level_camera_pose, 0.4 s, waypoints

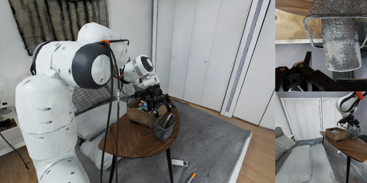R 131 443 602, 33 76 -57, 82 7 57, 88. Camera 590, -1 44 90, 100 3 0
R533611401533576443582507557088

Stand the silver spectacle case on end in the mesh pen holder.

R532606401534577445581506559088
